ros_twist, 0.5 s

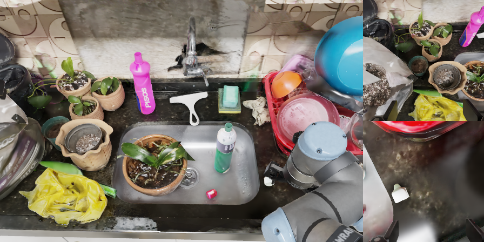R 358 -315 212, 16 -10 -98, -45 -89 1, 88. L 379 367 558, 49 1 -87, -2 -100 -2, 88. Camera -2 -45 948, 63 4 -78, 3 -100 -3

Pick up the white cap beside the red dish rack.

right_twist: {linear: {x: 0.061, y: 0.041, z: -0.069}, angular: {x: -0.02, y: -0.02, z: 0.51}}
right_gripper: {position: 0.088}
left_twist: {linear: {x: 0.000, y: 0.000, z: 0.000}, angular: {x: 0.00, y: 0.00, z: 0.00}}
left_gripper: {position: 0.088}
